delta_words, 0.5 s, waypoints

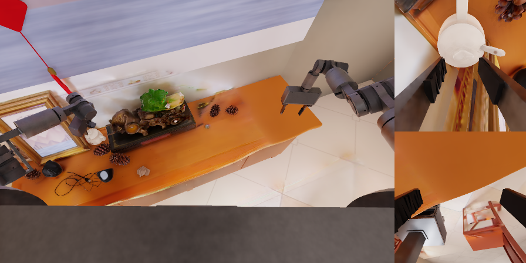R 538 868 638, -1 99 -13, 100 0 -7, 96. L -613 909 543, -29 96 5, -16 0 -99, 40. Base. Camera 1036, 0 86 51, 100 0 0

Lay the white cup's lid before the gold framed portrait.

R right 0 tipaway 0 L left 1 down 17 tipaway 0 close 12 B500500500
